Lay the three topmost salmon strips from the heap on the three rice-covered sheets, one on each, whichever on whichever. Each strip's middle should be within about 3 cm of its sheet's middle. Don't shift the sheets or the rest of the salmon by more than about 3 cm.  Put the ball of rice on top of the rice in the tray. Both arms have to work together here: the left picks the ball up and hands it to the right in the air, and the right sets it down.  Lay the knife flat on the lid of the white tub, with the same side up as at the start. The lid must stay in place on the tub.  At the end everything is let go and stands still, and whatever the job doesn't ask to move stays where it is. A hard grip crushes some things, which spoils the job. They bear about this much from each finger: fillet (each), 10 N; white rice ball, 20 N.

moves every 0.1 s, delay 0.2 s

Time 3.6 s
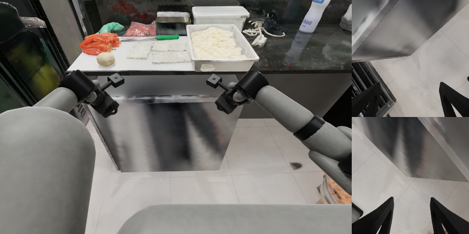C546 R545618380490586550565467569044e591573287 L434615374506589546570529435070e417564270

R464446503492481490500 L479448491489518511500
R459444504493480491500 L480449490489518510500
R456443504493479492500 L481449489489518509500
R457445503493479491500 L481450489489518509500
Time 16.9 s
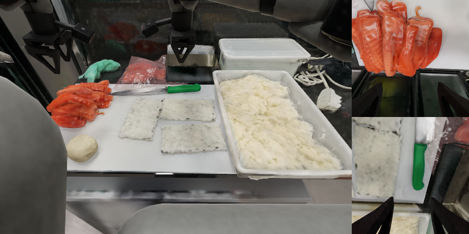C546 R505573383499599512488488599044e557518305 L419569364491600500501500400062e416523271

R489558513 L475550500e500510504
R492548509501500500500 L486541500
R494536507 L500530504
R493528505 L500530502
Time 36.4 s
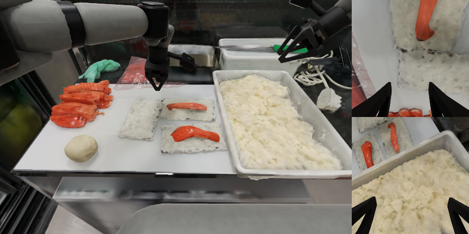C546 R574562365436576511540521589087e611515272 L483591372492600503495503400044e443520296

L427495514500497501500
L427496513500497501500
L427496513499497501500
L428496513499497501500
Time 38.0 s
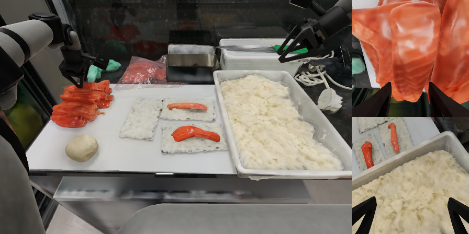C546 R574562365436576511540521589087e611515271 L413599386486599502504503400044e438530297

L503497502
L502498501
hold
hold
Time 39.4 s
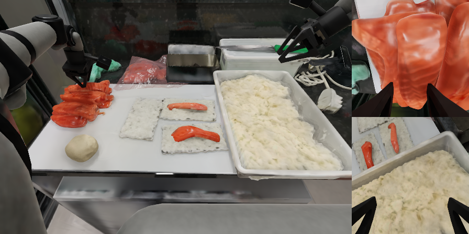C546 R574562365436576511540521589087e611515271 L415601388488599504503504400039e440531299

L497503499499500501495
L498504498499500501495
L498503498500500501495
L498503497
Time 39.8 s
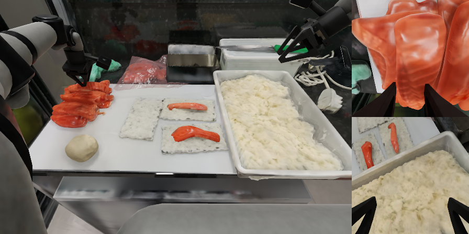C546 R574562365436576511540521589087e611515271 L414601389488599504503504400032e440532299

L499502498
L499501499
hold
L499497499
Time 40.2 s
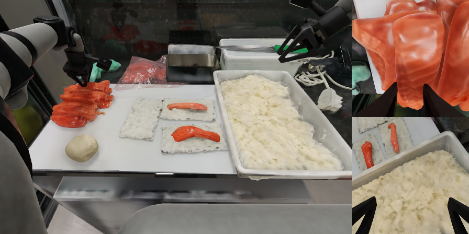C546 R574562365436576511540521589087e611515271 L414601389487599504502504400030e439531298

L499494499
L503475490
L507456482
L502462488
L493472500503498501500
L495490501
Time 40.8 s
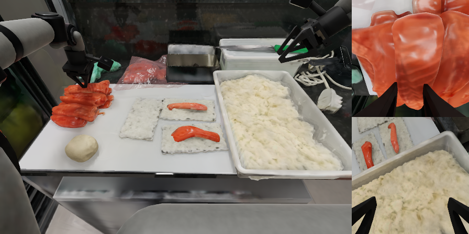C546 R574562365436576511540521589087e611515271 L418596383488599502501502400030e436527294

L498498499
L499497500
L499496500
L499496500
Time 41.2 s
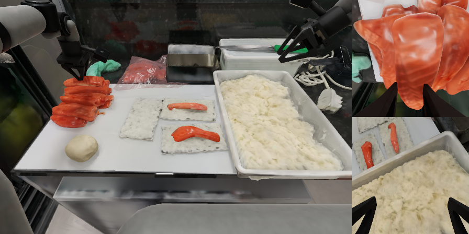C546 R574562365436576511540521589087e611515271 L417591384488599504503505400030e435524292

L499498500
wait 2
L509499495500495500500
L518500490500490500500
L535498485501485499500
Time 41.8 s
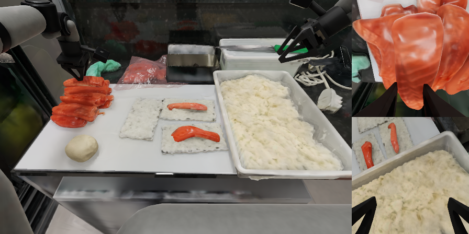C546 R574562365436576511540521589087e611515272 L416592383487599503505504400030e435523292

L543494483502480499500
L546494480502478500500
L546495479502477500500
L548497479501477500500
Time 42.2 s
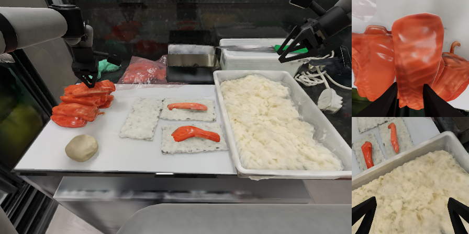C546 R574562365436576511540521589087e611515271 L429593375487599498530502405030e434520289

L551498480501478500500
L553499480501479500500
L552501478501478499500
L548502480501478499500
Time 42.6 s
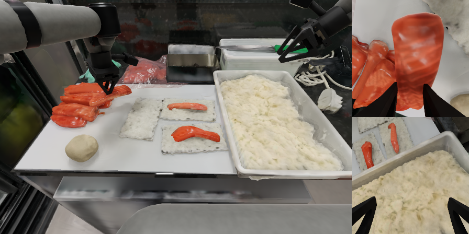C546 R574562365436576511540521589087e611515271 L446593365488599494562503422030e437519291

L544507479500478499500
L535510482499481501500
L534508483500481501500e531480507
L531517487500486501500e530483506
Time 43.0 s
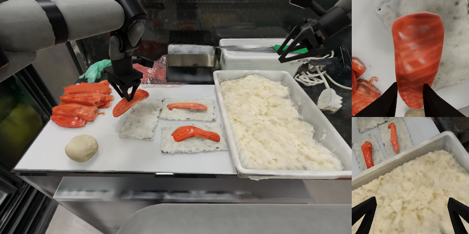C546 R574562365436576511540521589087e611515272 L462595358492599492580502440030e442521295

L527524497503490501500e527490507
L515521505504494502500e519496506
L506516505503499501500
L504506505502500499517
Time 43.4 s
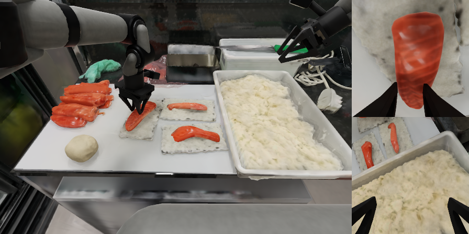C546 R574562365436576511540521589087e611515272 L469605352492599489587502452030e448518297

L503503504502500499517
L502500503501500500511e509492500
L502500503e509492500
L503497504
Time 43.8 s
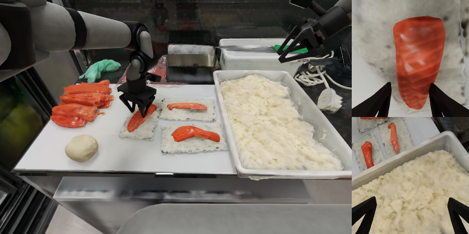C546 R574562365436576511540521589087e611515272 L469607353491599490588503452045e450519298

L506495506
hold
hold
hold
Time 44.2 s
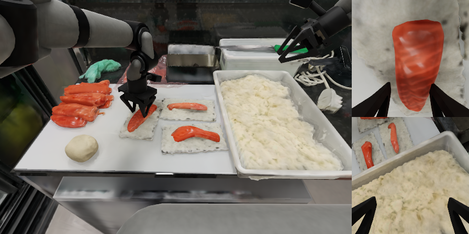C546 R574562365436576511540521589087e611515272 L470607354492599491588503453046e452518298

hold
hold
hold
L500485500
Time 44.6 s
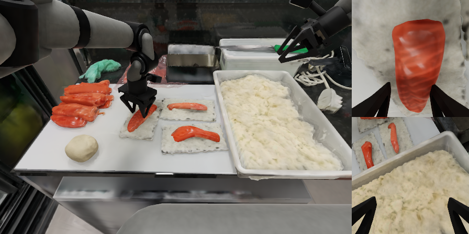C546 R574562365436576511540521589087e611515272 L470607354491599491588504452046e452517298

L500470499
L491458490500505499540
L483456482501509497540e480466470
L465469471502515498529e466468457
L457481465503520498510
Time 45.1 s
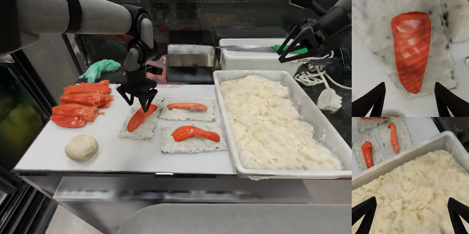C546 R574562365436576511540521589087e611515271 L470597352492599492585502447068e450511293

L455489458502523496500
L453491456501522496500
L454487459502522496500
L457485462504522496500
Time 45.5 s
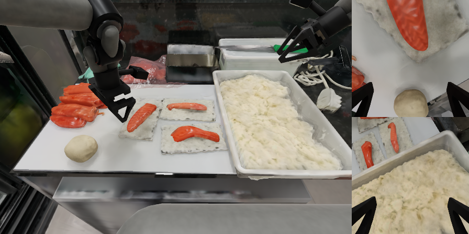C546 R574562365436576511540521589087e611515272 L455591337495600495564500424088e436501273

L464495466503519496500
L470503472503516497500
L483514484502510498500
L492524489
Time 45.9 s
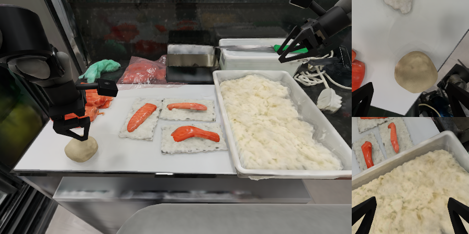C546 R574562365436576511540521589087e611515272 L439589323499600500538500408088e428498248

L497515498
L498507499e495505502
Le496504500
hold
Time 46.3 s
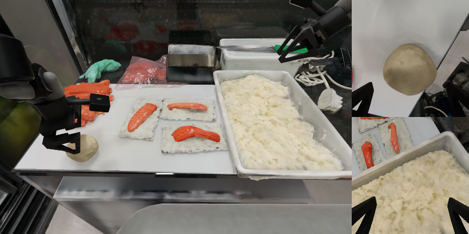C546 R574562365436576511540521589087e611515272 L436595319501600500533500405088e426500244

L497501497
L498500498
L498500498
hold
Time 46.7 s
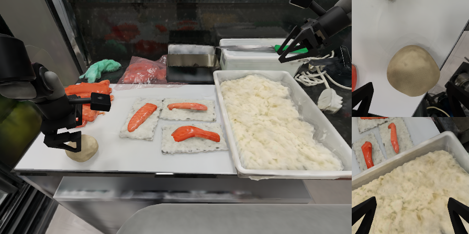C546 R574562365436576511540521589087e611515272 L437595320501600501532501405088e426500244

hold
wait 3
L499509498
L498519496
L499527496
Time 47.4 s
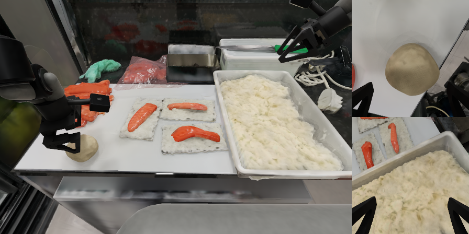C546 R574562365436576511540521589087e611515272 L436596319500600501533501405088e425501244

L500529498
L502522500500500500495
L502516501500500500495
L502508502500500499495
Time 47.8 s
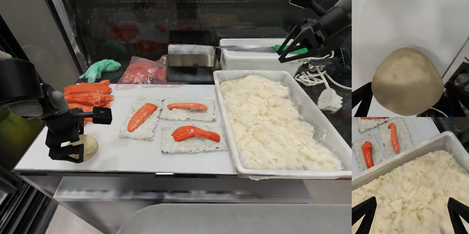C546 R574562365436576511540521589087e611515272 L435605318499600500533501406087e424503247

L501503502500500499495
L501500502500500499495
L502500501500500499495
L503500502500500499495
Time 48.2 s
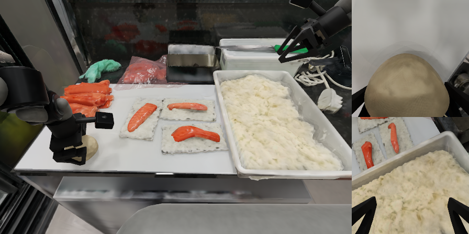C546 R574562365436576511540521589087e611515272 L435608318499600500533500406079e424504250

L503499502500500499495
L502500501500500499495e497502499
L502500500500500499495e497503498
L500500499500500500495
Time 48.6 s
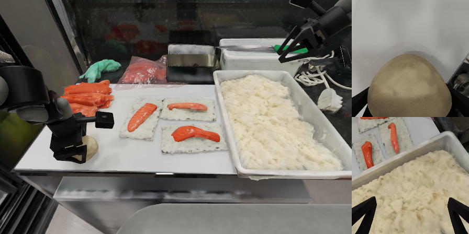C546 R574562365436576511540521589087e611515272 L435608318500600500533500406072e424504250

L499499499500500501495
L499498500500500501495
L499499499500500501495
hold
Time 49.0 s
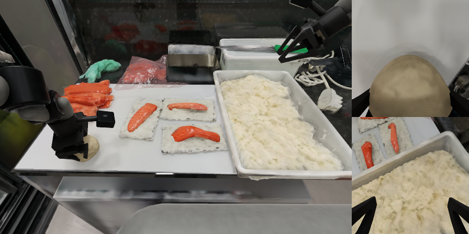C546 R574562365436576511540521589087e611515272 L436608319500600501533501406066e423504250

hold
L499496500
L499492500500500500508
L499474500
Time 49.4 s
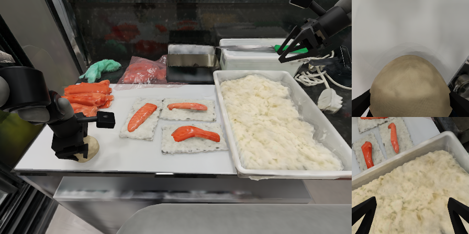C546 R574562365436576511540521589087e611515272 L436608318500600501533501406065e423504249

L500458501
L499465506
L499484506
L500497502
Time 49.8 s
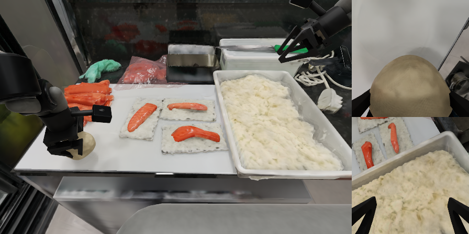C546 R574562365436576511540521589087e611515272 L436600317500600499533499406065e424503245

L500498500
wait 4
R497500499499501502500 L505488503
R495500498497501504500 L512476506
R491501495495501507500 L526466513503502495500
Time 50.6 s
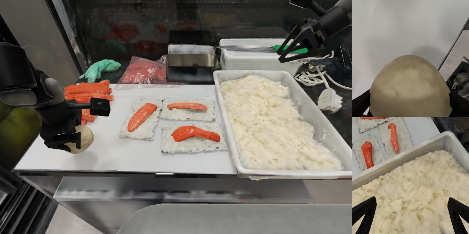C546 R574562365436576511540521589087e611515272 L436597318500600500533500406065e424502243

R490501494494502509500 L537462518505504491500
R487501493492502511500 L542472516505506484500
R485501493491503512500 L543481515506507480500
R485501493491503512500 L542486516507507478500
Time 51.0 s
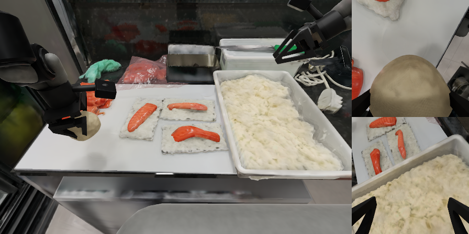C546 R570562363429570507539531587087e612516272 L445586322508600503531500405065e425500242

R485501493491503512500 L542491515507506477500
R485501493491503512500 L543490518507506477500
R485501493491503513500 L542489518507506477500
R485502494491503512500 L543489518507506478500
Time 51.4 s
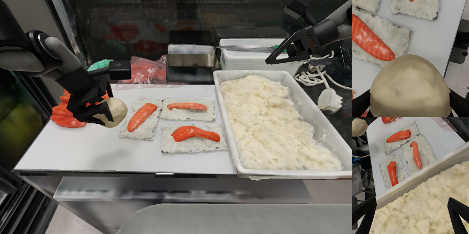C546 R564563360418557501535548581087e612518273 L464580327538592508520500402065e424501243

R485503494490503512500 L544490518507506477500
R484502493491503512500 L546489518507506477500
R485503493491503512500 L545489518507506477500
R486504492490503512500 L546489518507506477500e494518531
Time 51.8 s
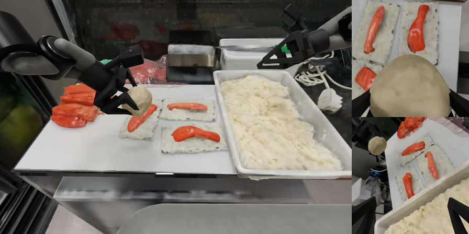C546 R557562357409542499528562573087e612521274 L481576333565575511512505401065e423504249

R484504491490503512500 L546489518507506477500e495522534
R484504492490503511500 L546491516506506477500
R485503492491502511500 L547492514505507477500
R486503492491502512500 L546488519507507476500
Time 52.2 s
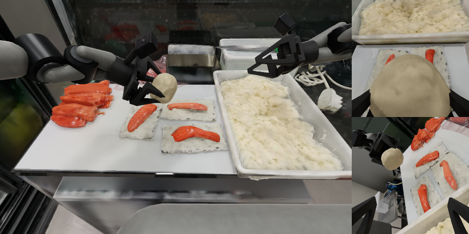C546 R551563355403525498518575564087e613524274 L498572340585551511505512401065e421511261

R484504492491502512500 L547487518507507476500
R487504494492503510500 L545489516506506477500
R489502495494502508500 L544488515505506478500
R493500496496502506500 L534489512504504482500
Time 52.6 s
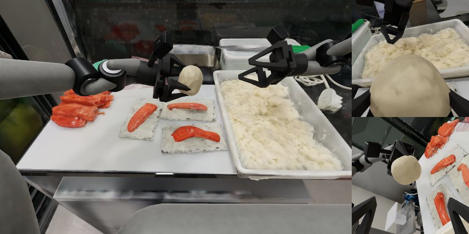C546 R545564352400508499506584553087e614528274 L515569346597523504499521402065e423522276

R495501498497502505500 L526491509503503486500e510531520
R498501499498501502500 L513494506502501492500e504519510
L504497504501500496500
hold
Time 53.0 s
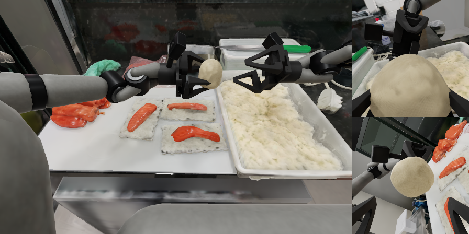C546 R542564350400500500500588548087e614529274 L527566349600502499498525403065e427534286

L501496501
L501496501
L501496501
L501497501
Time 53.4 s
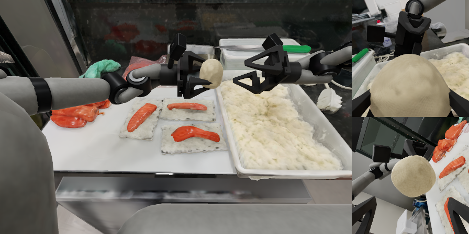C546 R542564350400500501500588548087e614529274 L528566350600501499499525403065e428536287

L500498501
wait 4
R489499501
R479499501
R469499500
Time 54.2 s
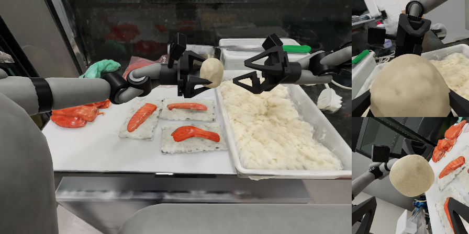C546 R542565350400501501501588547087e614530274 L528566350600500499499526403065e428537287

R465497500
R470496501
R476496501
R480497501
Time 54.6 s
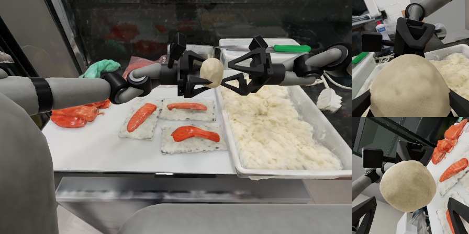C546 R531566351400501501501589546087e613531277 L528566350600500499499526403065e428537287

R480497500
R487496500501500501495
R494496500501500501495
R499497501501500500495
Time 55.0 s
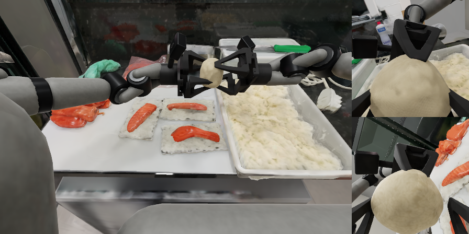C546 R524566351400500501501589546086e611533279 L528566350600500499499526403065e428537287

R500498501501500500495
R500498501501500500495
R500498501501500500495
R500499501501500500495
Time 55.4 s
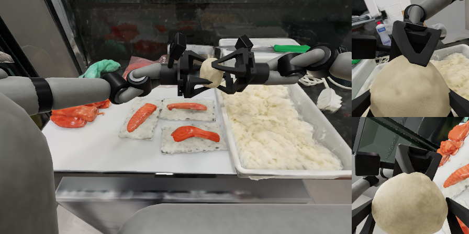C546 R523565351400500501500588547078e611533280 L528566350600500499499526403065e428537287

R500499501501500500495
R500499500501500500495
R501499500500500500495
R500499500500500500495
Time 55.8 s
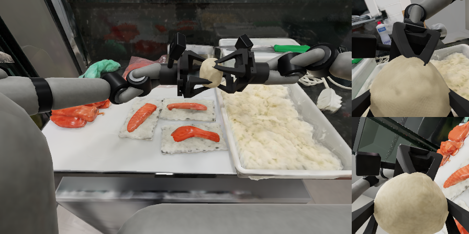C546 R523565351400500501500588547072e611533280 L527566350600500499499526403065e428537287

R500500500500500500495
R500500500500500500495
R500500500500500500495
R500500500500500500508
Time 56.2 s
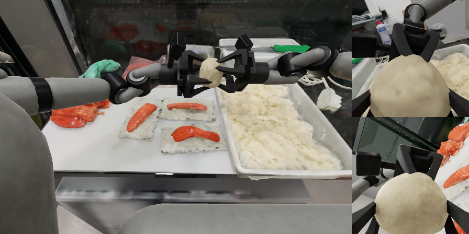C546 R523565351400500501500588547068e611533280 L527566350600500499499526403065e428537287

L500499500500500501524
L500499500500500501524
L500500500500500500515
hold
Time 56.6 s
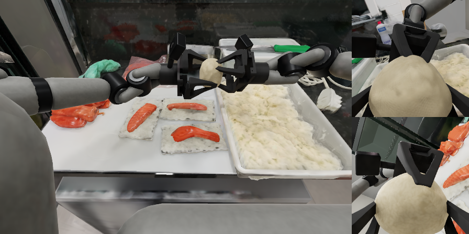C546 R523565351400500501501588547068e611533280 L527566350600500499499526403079e428537287

R514499500 L489500499
R528501500 L478500500
R534504500500500494500 L464500501
R533505501500500488500 L457500502
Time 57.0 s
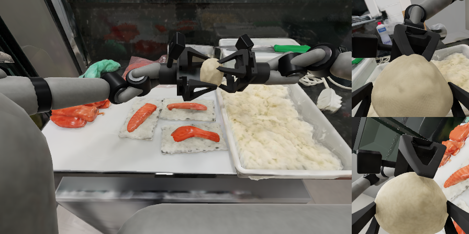C546 R525565350400499500499588548068e611532279 L526565350600500499499526404087e427536286

R526504499500499481500 L454501503
R523500500502498477500 L453503503
R522501501503498475500 L454502502
R523503501502499475500 L454502502
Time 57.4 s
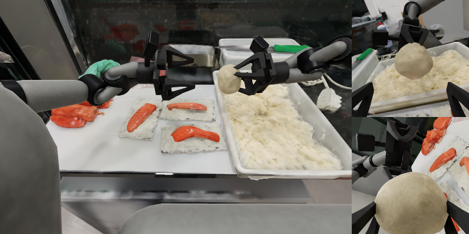C546 R536569350402518499516587547068e612528276 L511565350600499498498527404087e423534281

R523506501502499475500 L462502502
R522505501502498475500e496489501 L469502502
R521506500501498475500 L483502500e494503493
R520506499501498476500 L492501501e496503495
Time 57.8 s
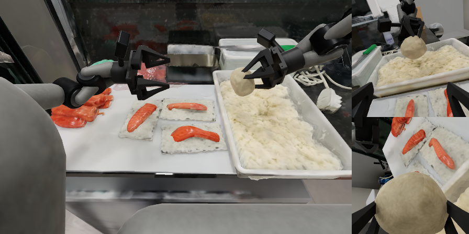C546 R546572350414552499544574550068e611521275 L496565350600500498498526404087e420533276

R520506498501498476500 L498503499
R521506499502498475500 L500505498
R521507498501498475500 L499504498
R520506499501498475500 L499504498
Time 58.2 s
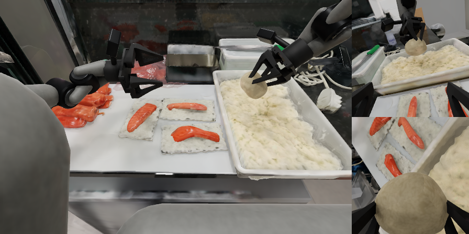C546 R555576350437577499565554553068e608517277 L493564351600498500500528404087e418534275

R520505499501498475500 L499503499
R519506499502498475500
R518506499502499475500
R516506499501499475500e479484509
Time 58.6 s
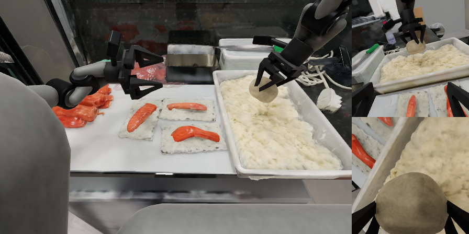C546 R563580350467594499578528555068e604514280 L493565351600499500500527404087e418534275

R513507499500499482500e480484506
R511505502502498487500
R507513504502499494500
R506525501
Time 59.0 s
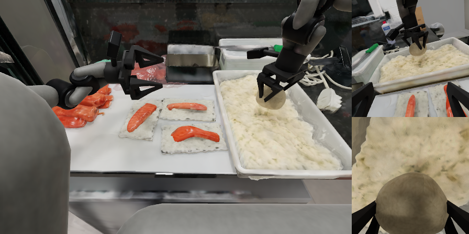C546 R570585349496600499582504557068e599511283 L493565351600499499500527404087e418534275

R503527498e497503503
R501523497e496501503
R499508501500500500520
R498497505502500501520
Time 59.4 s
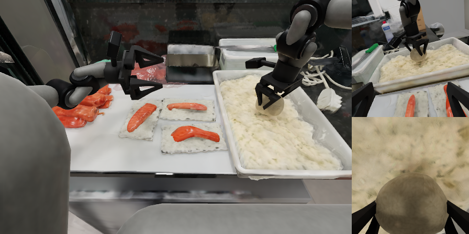C546 R572594348500600499582500557068e598512284 L493565351600499499499527404087e418534275

R499498502501500500513
R500498501
R500498501
R500498500
